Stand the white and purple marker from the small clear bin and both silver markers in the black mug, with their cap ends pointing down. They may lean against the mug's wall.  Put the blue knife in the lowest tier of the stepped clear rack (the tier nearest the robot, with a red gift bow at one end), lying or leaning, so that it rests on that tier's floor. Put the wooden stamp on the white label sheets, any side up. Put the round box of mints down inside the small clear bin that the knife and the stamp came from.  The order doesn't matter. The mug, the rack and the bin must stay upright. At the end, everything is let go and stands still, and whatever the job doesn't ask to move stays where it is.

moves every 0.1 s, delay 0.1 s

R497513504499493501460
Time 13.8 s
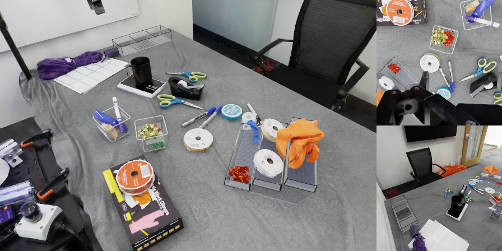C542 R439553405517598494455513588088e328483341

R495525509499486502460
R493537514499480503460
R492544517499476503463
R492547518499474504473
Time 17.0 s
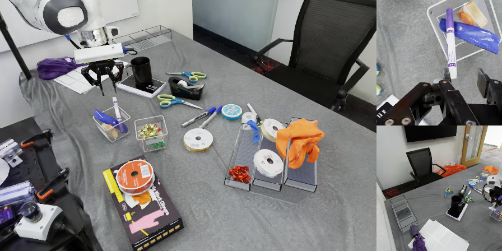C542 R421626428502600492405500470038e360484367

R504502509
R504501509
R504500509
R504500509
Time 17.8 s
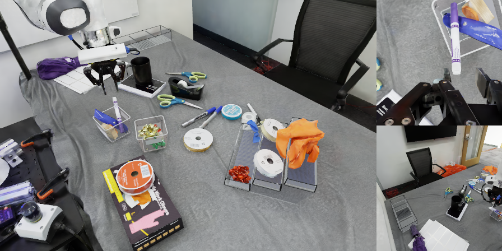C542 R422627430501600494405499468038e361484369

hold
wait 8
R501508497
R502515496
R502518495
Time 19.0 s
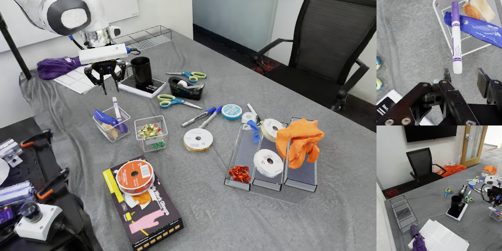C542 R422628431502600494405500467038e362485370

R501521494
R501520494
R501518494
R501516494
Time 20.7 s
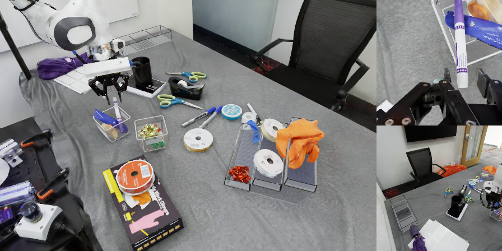C542 R423638429501600494405499468038e367488376

R500501498
hold
hold
hold
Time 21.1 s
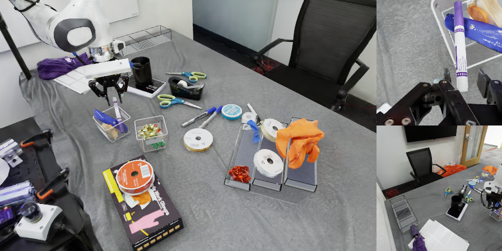C542 R423639429501600494405499468038e367488376

hold
R500500500500500500462
R500500500500500500462
R500500500500500500464
R500500500500500500475
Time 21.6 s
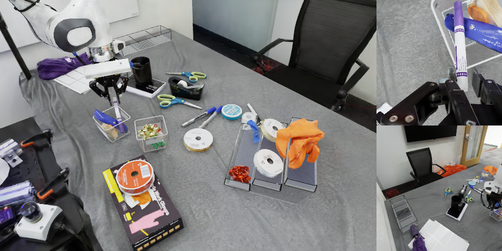C542 R423639429501600494405499468020e367488376

R500500500500500500485
R500500500500500500487
R500500500500500500487
R500500500500500500487
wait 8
R498487501
R496474503
R494460504
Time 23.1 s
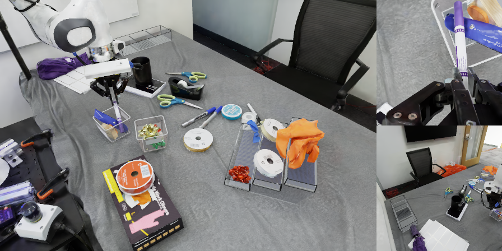C542 R423638429501600495405500468013e367488375

R491448504
R490442505500500501490
R490440507
R493445515503498502490
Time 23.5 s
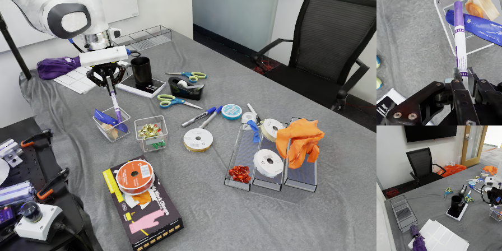C542 R422627431502600496406501466013e361485369

R495451523504497503490
R496459532506495505490
R497464538507494506490
R497469543508493506490
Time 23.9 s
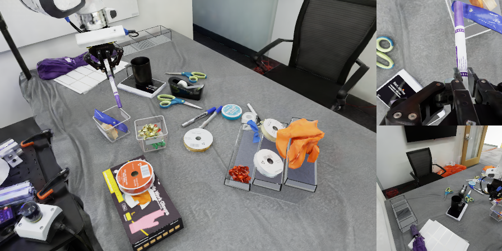C542 R423614437503600501407503463013e356482364

R497471545509493507490
R497475548509492507490
R499478550509492507490
R500483552509491507490
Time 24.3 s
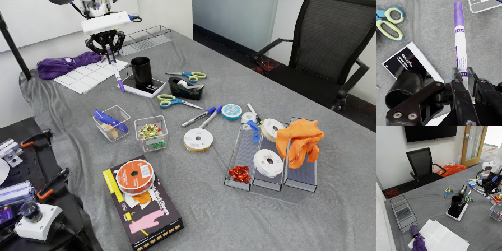C542 R423606449500599511410504456013e356483365

R500486554509491508490
R501488555509491508490
R501489556509491508490
R501490557510490508490
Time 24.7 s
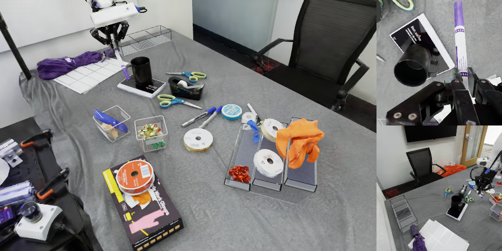C542 R425602462495598520414506450013e359484369

R501491558510490508490
R501492558510490508490
R502493558510490507490
R500495544508492506490
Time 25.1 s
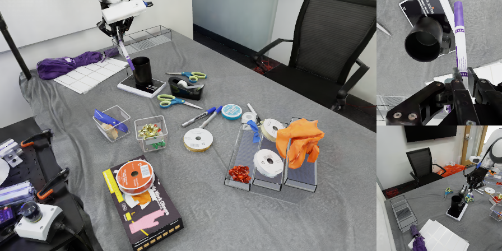C542 R426600476489595529418508443013e363487375

R500495541507493506490
R499495538507493507490
R499494537507493507490
R499494531506494506490
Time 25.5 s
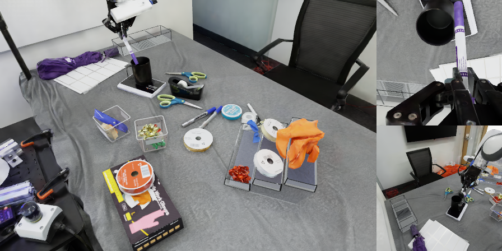C542 R427600486485593534422510438013e367490380

R499495528505495506490
R497495525505496505490
R496494524505496505490
R495494522504496505490
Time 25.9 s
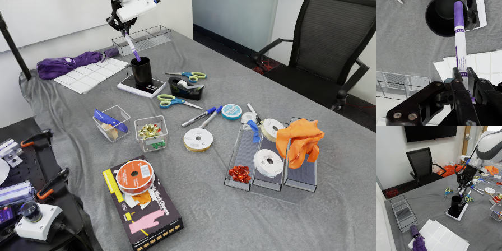C542 R428600491482591537424511436013e370492383

R495494521504496505490
R495494520504496505490
R496494520504496505490
R495494519503496505490
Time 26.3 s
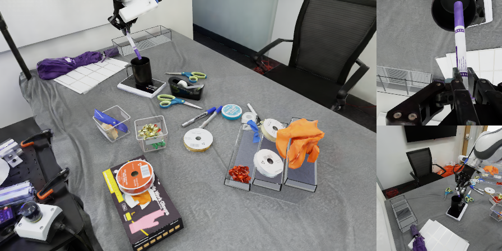C542 R428600495481590539425513435013e371493385

R495494516503497505490
R494494513502498505490
R493494511502498505490
R493493510502498505490
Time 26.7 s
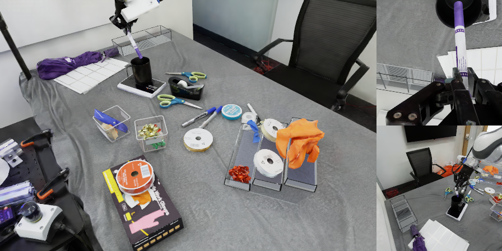C542 R428600497480590540426513434013e372494386

R493493510502498505490
R495494508502498503490
R497497505
R498499503
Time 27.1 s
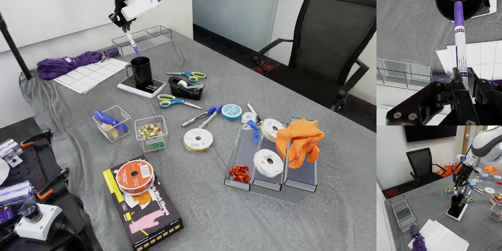C542 R427598499476588541426511433013e373495387

hold
hold
hold
hold
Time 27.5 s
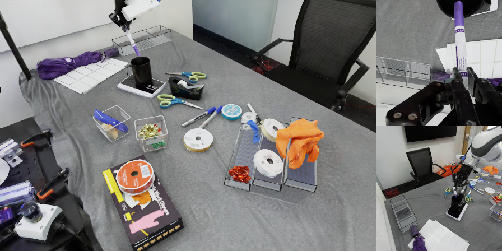C542 R426598499476588541427511433013e373495387

hold
R501512498
R503524497
R504537496
R506542496
R506535497
R506530497
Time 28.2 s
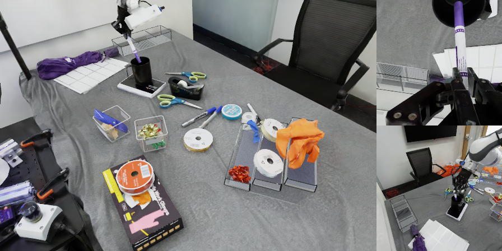C542 R427607498474588540427509432013e376498389

R505524498
R505520498
R504517498
R504514498
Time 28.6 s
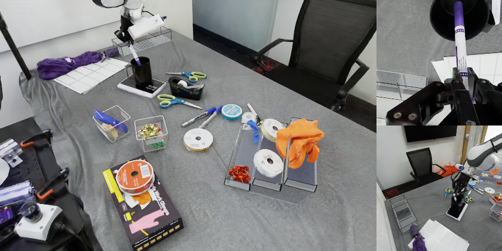C542 R428614498473588540427509432013e378500392

R503512498
R503512498
R503512498
R504512498
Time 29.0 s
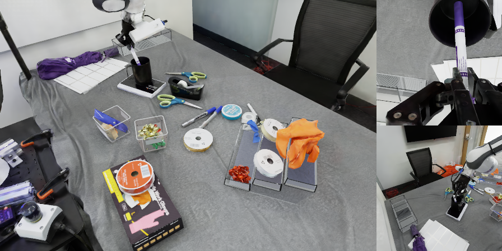C542 R428617498473588540427509432013e380502393

R503511498
R503508498
R503505498
R503503499
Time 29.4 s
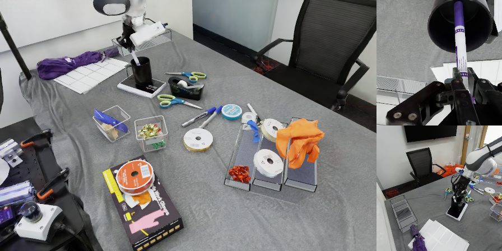C542 R428620498473588540427509432013e380503393

R503502499
R501502498
R499502497
R499501497
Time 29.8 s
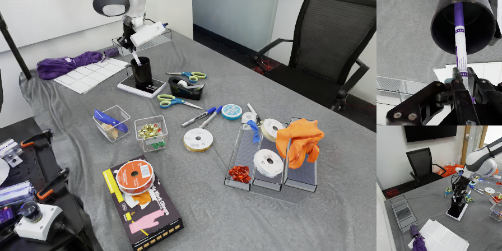C542 R429621498475588541427511433013e380503393

R499499498
R499498498
R499498498
R499498498
R499498498
R499498498
R499498499499500501517
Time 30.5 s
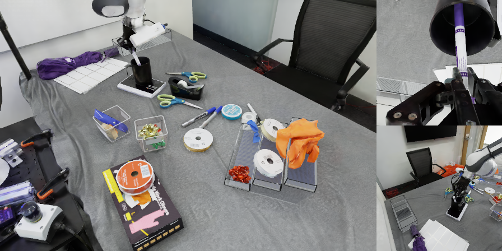C542 R429621498476588541427511433013e380503393

R499499499499500501517
R500499500499500501517
R499499500499500501508
hold
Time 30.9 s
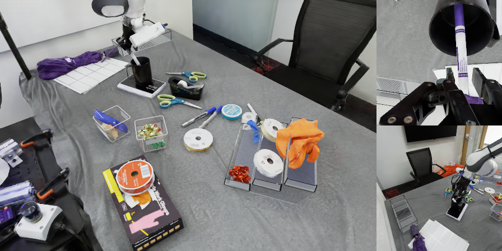C542 R429621497476588541427511433030e380502393

hold
hold
hold
hold
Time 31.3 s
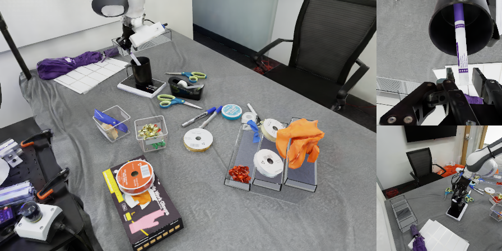C542 R429621497476588541427511433030e380502393

hold
hold
R502500500
R502500500
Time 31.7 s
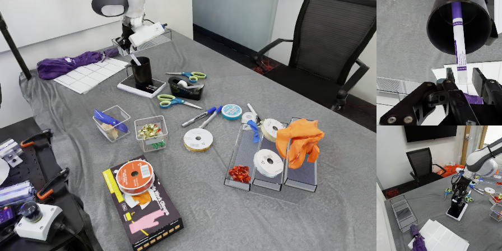C542 R428620497475588541427510433030e380502393

R503500500
R502500500
hold
hold
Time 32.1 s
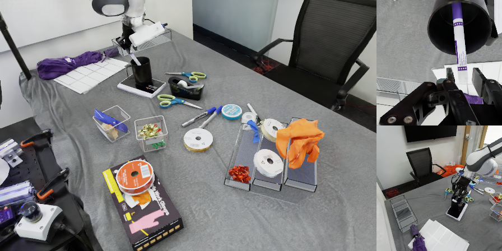C542 R429620497475588540427510433030e380502393

hold
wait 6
R503488497
R505475493
R505462488500501499500
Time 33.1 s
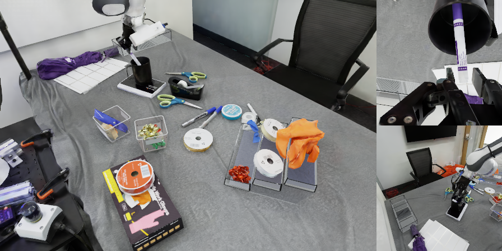C542 R429619497475588540427510433030e380502392

R504453484500502499500
R497452476498508496500
R490456468495514494500
R482466460493519492500
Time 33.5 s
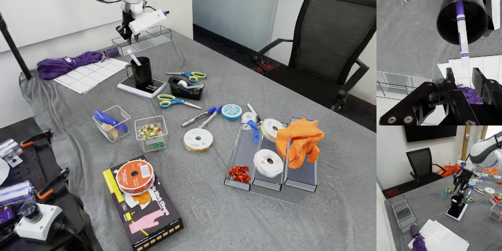C542 R432607495478589540424511436030e376497388

R478473456492523489500
R476482454492524487500
R475489453493525487500
R476495453493525487500
